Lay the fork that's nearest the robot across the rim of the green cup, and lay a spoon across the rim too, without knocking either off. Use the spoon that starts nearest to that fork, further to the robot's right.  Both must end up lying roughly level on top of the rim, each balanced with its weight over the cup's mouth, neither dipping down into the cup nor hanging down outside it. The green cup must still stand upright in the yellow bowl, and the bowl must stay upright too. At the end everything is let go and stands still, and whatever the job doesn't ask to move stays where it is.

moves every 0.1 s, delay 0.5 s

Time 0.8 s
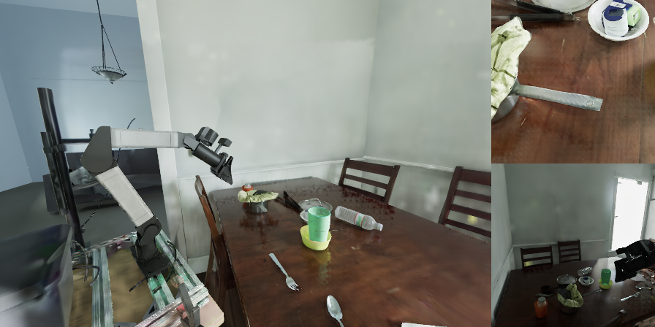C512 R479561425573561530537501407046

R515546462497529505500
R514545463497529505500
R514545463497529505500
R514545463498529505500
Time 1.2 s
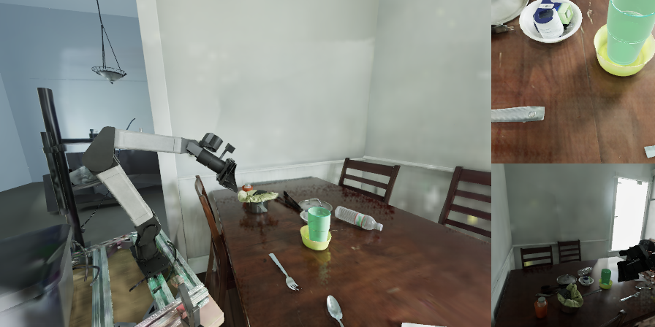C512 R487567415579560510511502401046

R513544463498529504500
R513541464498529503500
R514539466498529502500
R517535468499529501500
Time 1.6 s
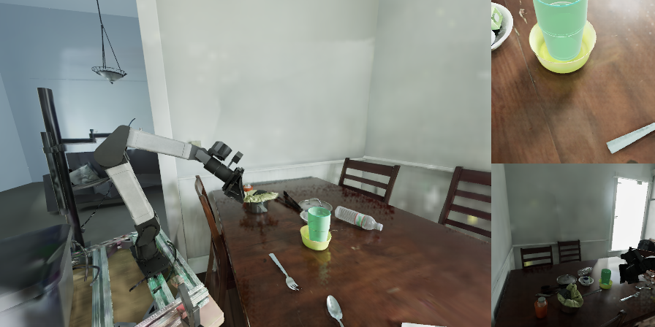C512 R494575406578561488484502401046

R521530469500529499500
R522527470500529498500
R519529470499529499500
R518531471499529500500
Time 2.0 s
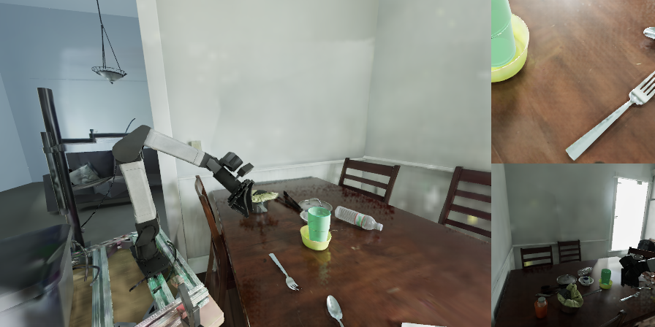C512 R499587396570564467458499409046

R518532471499529499500
R520532471499529498500
R519532472499529498500
R517530476499526497500
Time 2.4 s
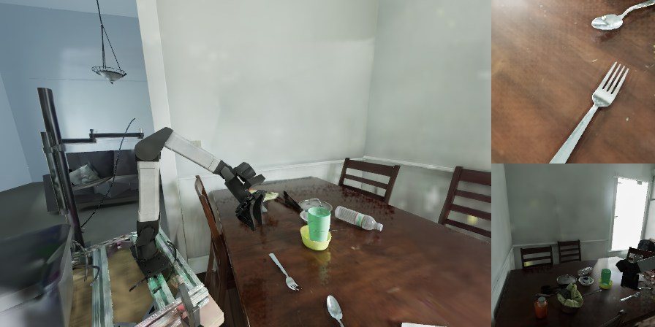C512 R507595388558563449435499424046

R514527479499523496500
R510522483499518497500
R507519486499514498500
R503516489499510499500
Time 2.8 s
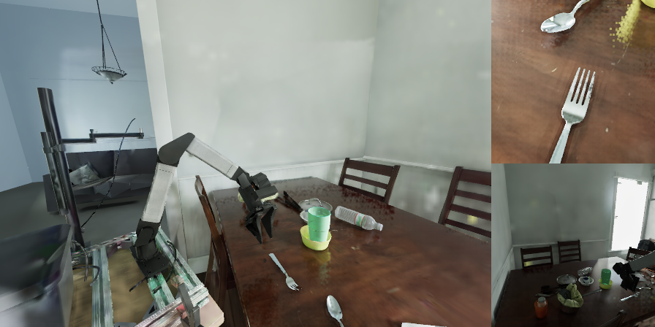C512 R513603380541564435416497445046

R499515491499507501500
R496514492498505502500
R495514492498504503500
R495513492498503503500
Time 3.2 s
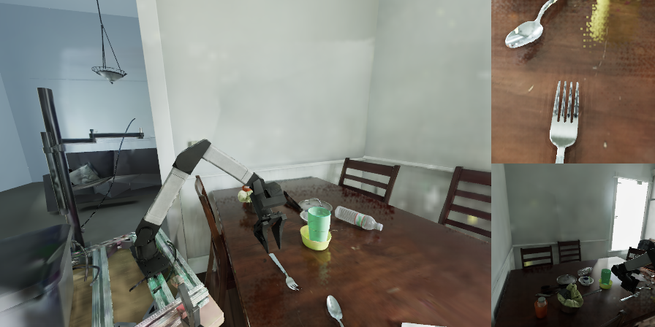C512 R519608376530563428408500462046

R495513492498502504500
R494513492498502504500
R494512494498502503500
R496507497
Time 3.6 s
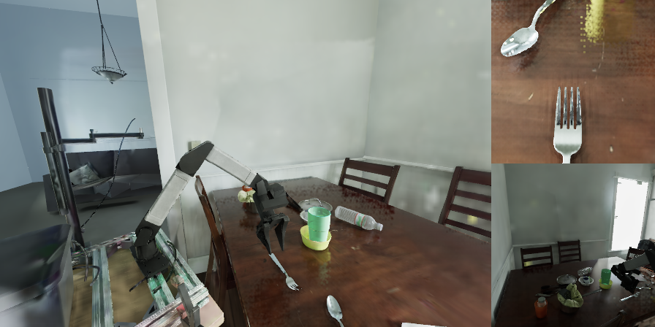C512 R520609376529563427406503466046

R497503499
R498501499
R498502500
R498502500
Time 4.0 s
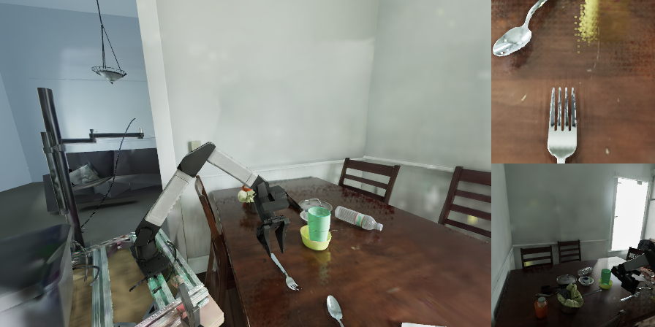C512 R519611374526562426406501467046

R498502500
R498502500
R498502500
R498502500
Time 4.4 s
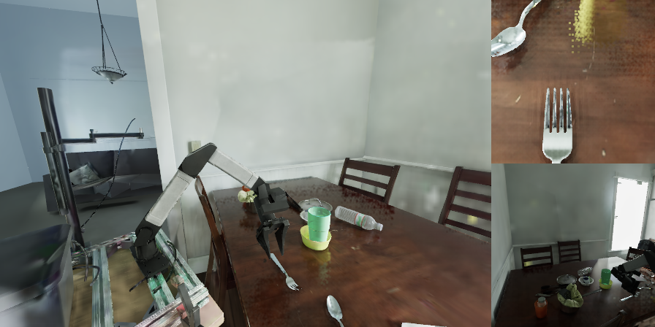C512 R519612374526562426405500468046

R498502500
R498502500
R498502500
R498502500
R498501500
R498501500
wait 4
R502502499
R504503498499499500500
R505505496
R507505495
R507505493498499500500
R507504493
R507503493
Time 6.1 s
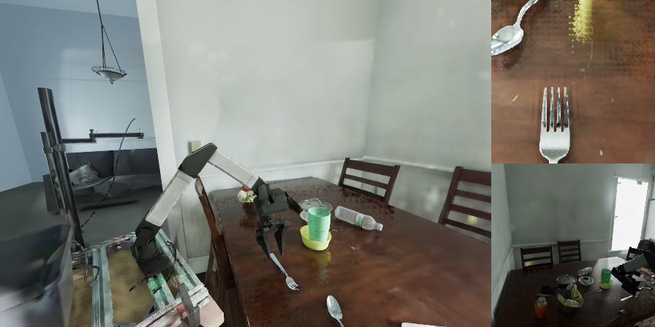C512 R518612374525562425405500468046

R508503494498499499500
R509502494
R508503494497500499500
R508503493
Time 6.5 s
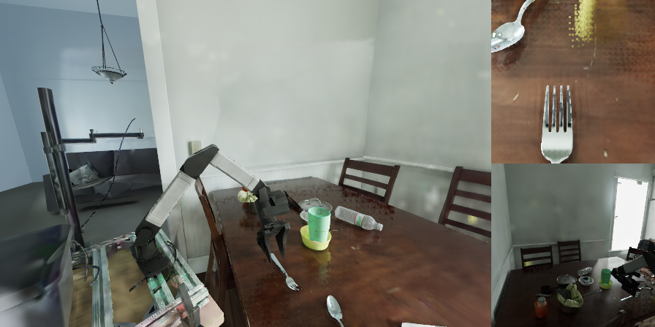C512 R519615373525561425405499468046

R509502494
R512500494498500498500
R513500494498500497500
R514500495498499497500
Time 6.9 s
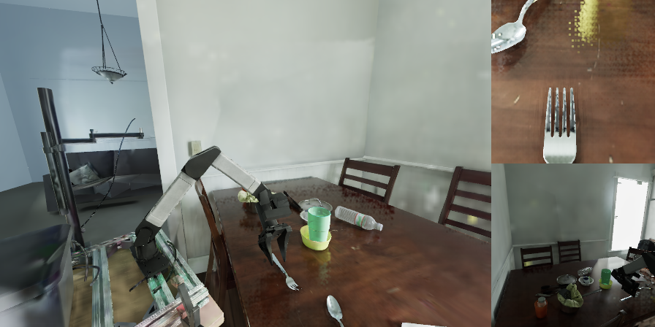C512 R520617371525560424406498467046

R515499496499499497500
R514498496
R513499496
R515499497500500496500
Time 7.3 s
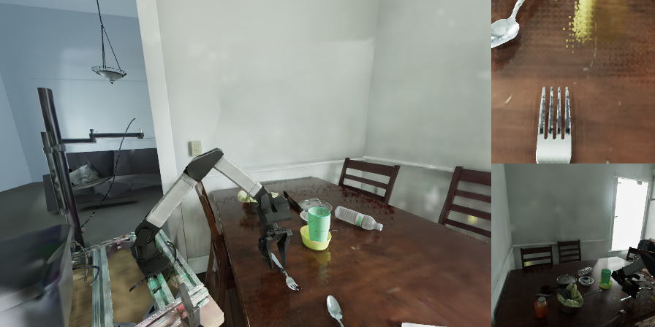C512 R520620370524559423405496468046

R515499498500500496500
R515500498500500497500
R514502498500500497500
R500500500500500500500
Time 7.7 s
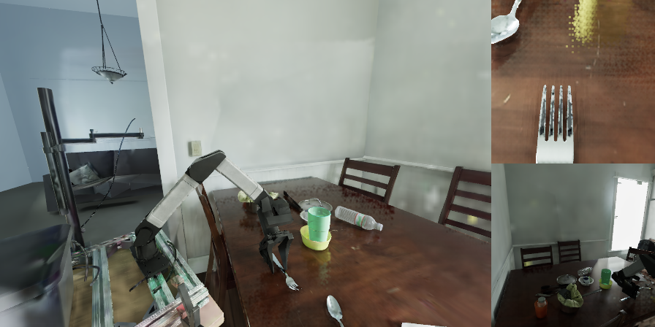C512 R521622369524559423406496468046

R500500500
hold
hold
R505500501500500500468
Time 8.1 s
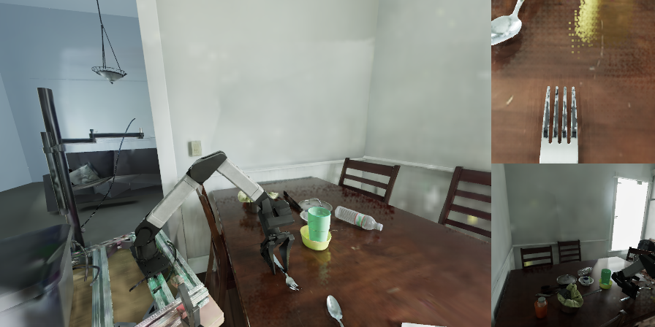C512 R522623369525558422406497467045

R509500503500500500468
R510500503500500499468
R509499503500500499490
R507499502501500499492
R508499503501500499492
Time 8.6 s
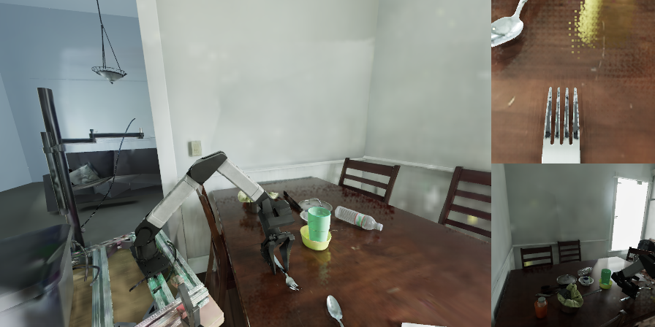C512 R522623369525558422406496467031

R508499503501500498492
R510481509502499496492
R511463514502498494492
R508455515503492495492
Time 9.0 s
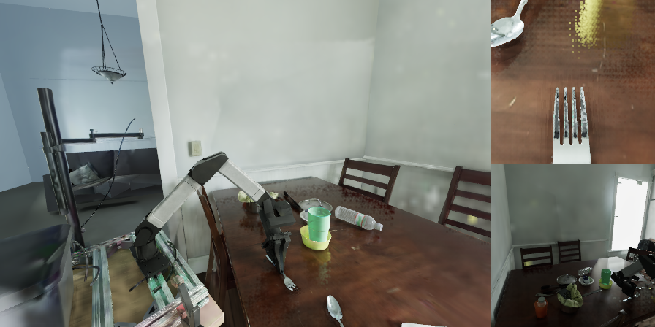C512 R522623369524557421405495468008

R507449517503486495492
R509439516503479495492
R508437514501475498492
R509441513499473500492
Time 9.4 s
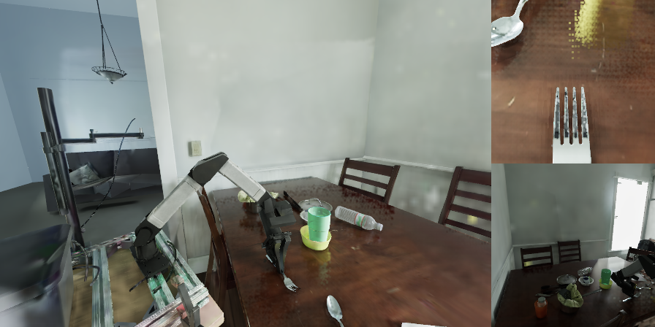C512 R521622369522558421406491468007

R509444514498472501492
R511448516498472502492
R513449519498472502492
R517450522498472500492
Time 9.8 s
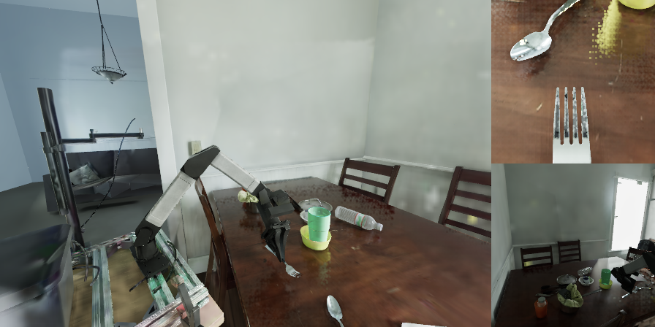C512 R525610373537558427411500455007

R521448526498471498492
R527447530499471496492
R532444534500471494492
R535444539501471493492
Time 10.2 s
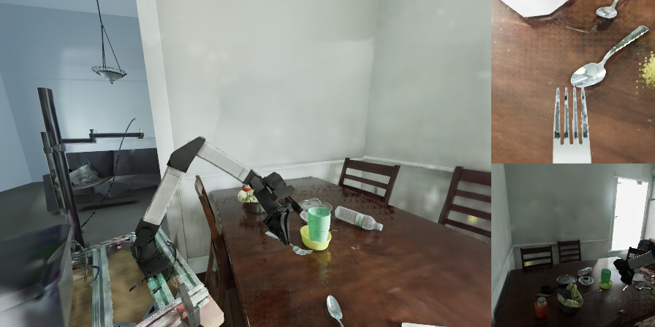C512 R530598376553558438425499434007

R534448542501470493492
R534458544501470493492
R533469545500470495492
R528481541499473497492
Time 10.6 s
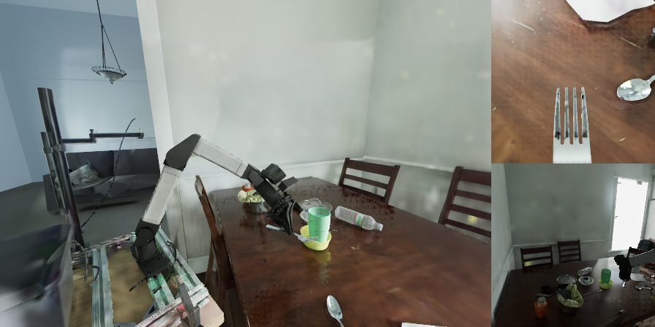C512 R535592383565560453443496418007

R523489537499476498492
R518489530499481498492
R516485525500484496492
R513482519500488495492
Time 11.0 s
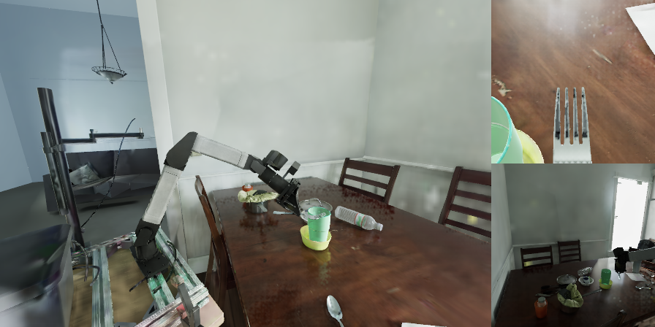C512 R546580394578556473467501406007

R510482515500491495492
R508483512500494496492
R507484510500495496492
R506484509500496496492
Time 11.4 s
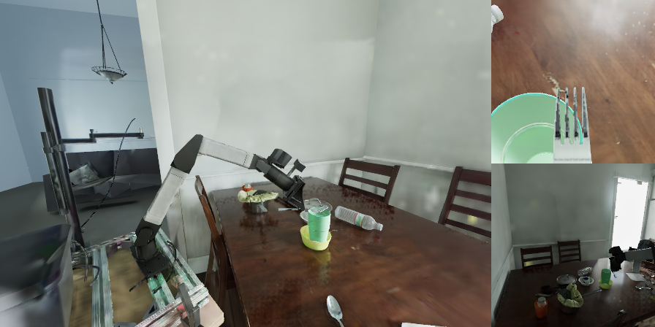C512 R551582402580558487484500401007

R505485508500497496492
R505484508500497496492
R504486507500497496492
R502490504500498497492
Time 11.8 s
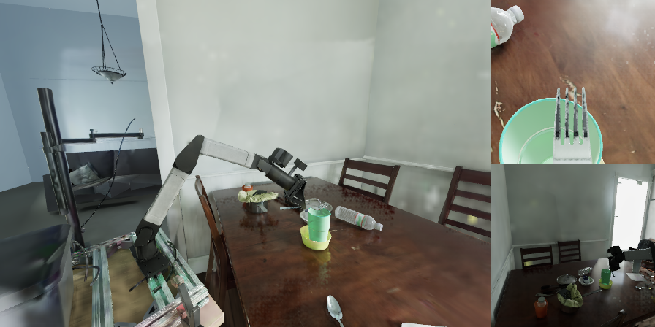C512 R552581403581558491489500401007

R501494501
R500495500
R500495499
R500495499
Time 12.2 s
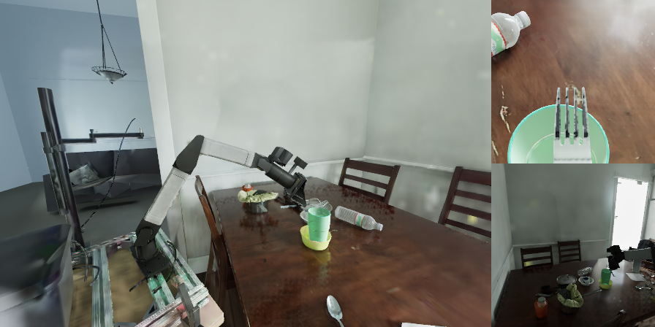C512 R553579405583556493491500400007

R499496499
R499496499
R499496500
R499497499
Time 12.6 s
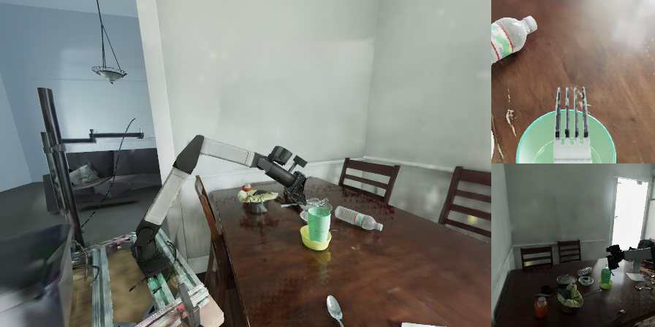C512 R554579406583555494493500400007

R499497499
R499497499
R499497499
R499497499
R499497499
R499497500
R499497499
R499498499
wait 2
R499503499
R499503499
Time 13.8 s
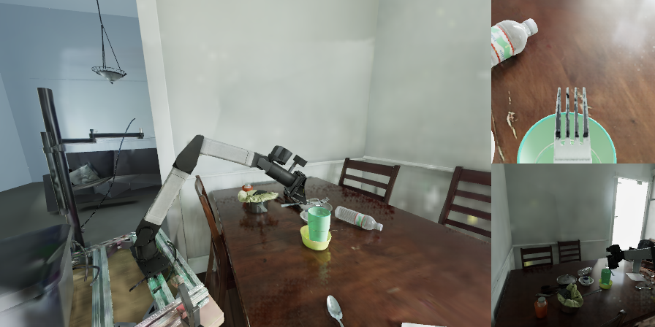C512 R554578406584555494493500400007

R509504503500501500492
R520504507501501499492
R530505510501501497492
R536512512501502497493
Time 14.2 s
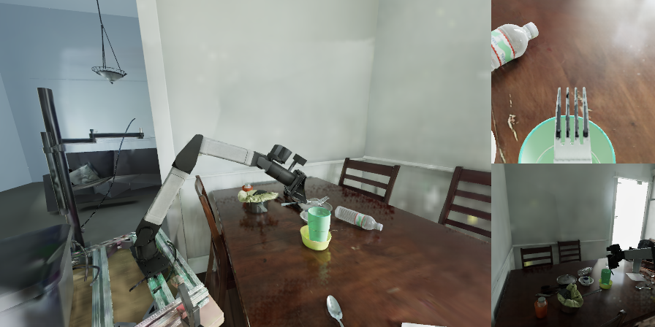C512 R554577406584554494493500400007

R534525512500502500493
R530531512500502501493
R523529510
R513530506500502504493
R507530503499502504493
R505531502499502505493
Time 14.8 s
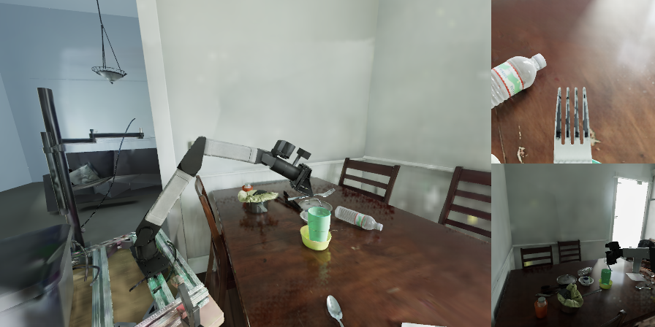C512 R563572408588548495492503400007

R504531502499502505493
R503533502499502505493
R502533502499502505493
R501534501499502506493
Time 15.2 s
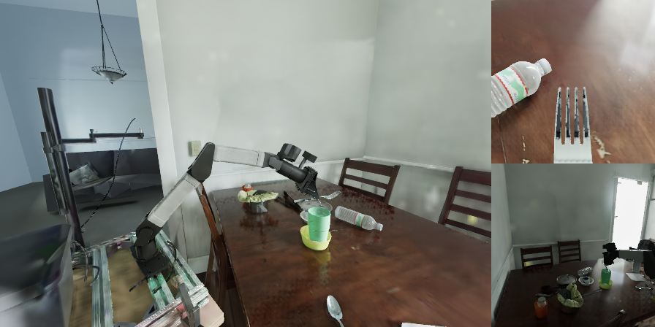C512 R568575410588548495492503400007

R500537502499502506493
R500538502499502507493
R499538501498502507493
R500538502498501507493
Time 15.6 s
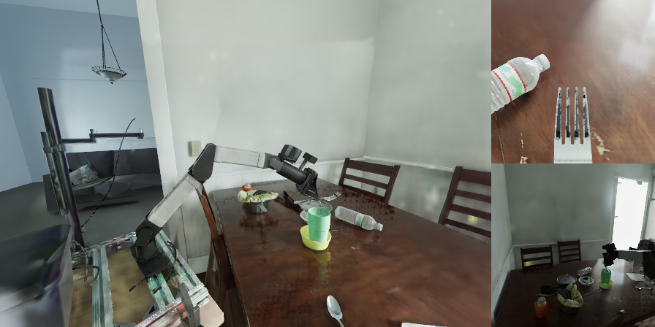C512 R568576410587549494492502400007

R500535502499501506493
R500534502499501506493
R500534502499501506492
R500534502499501506493
R500531502499501505493
R500519501499501503493
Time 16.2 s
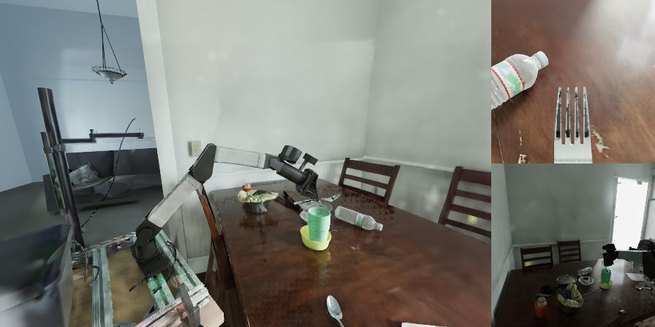C512 R567577410587550494492502400007

R500506500
R501497499
R501496499
R501496499
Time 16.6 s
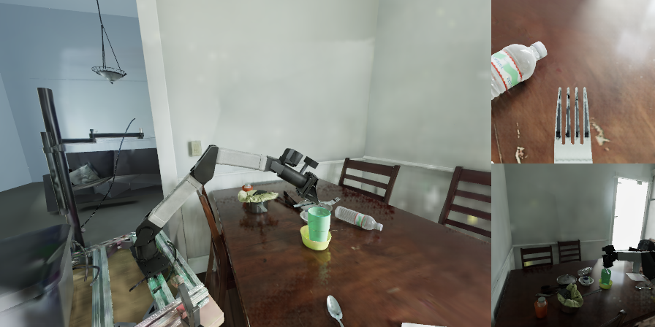C512 R567584410584553493491501400007

R501497500
R501497500
R501497500
R501497500
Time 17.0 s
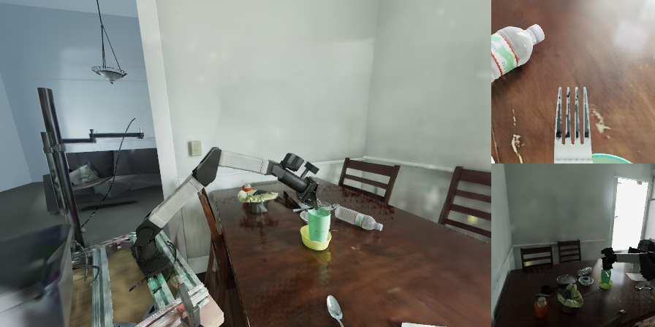C512 R567587410584554492491500400007

R501497500
R501497500
R501497500
R501497500
R501497500
R501497500
R501497500
R500497500
R500497500
R500498500500500499517
R500498500500500500517
R500498500500500500515
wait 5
